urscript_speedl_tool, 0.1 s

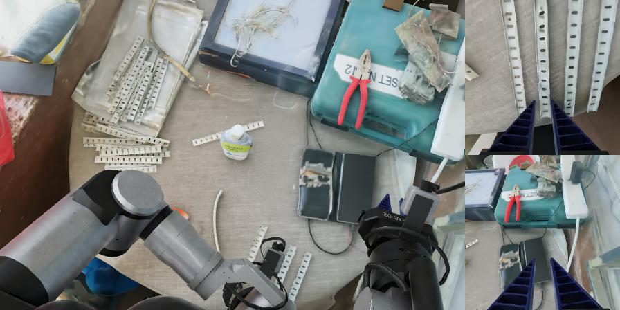R 286 811 123, 24 64 73, 95 0 -31, 24. L 43 1018 -51, 4 99 11, 91 1 -42, 24. Camera 1037, 0 97 25, 100 0 0

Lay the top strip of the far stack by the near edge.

speedl(in_tool([0.000, 0.000, 0.000, 0.00, 0.00, 0.00]), a=5) # right
rq_move(194) # right
speedl(in_tool([0.070, -0.059, -0.134, 0.00, 0.00, 0.00]), a=5) # left
rq_move(193) # left
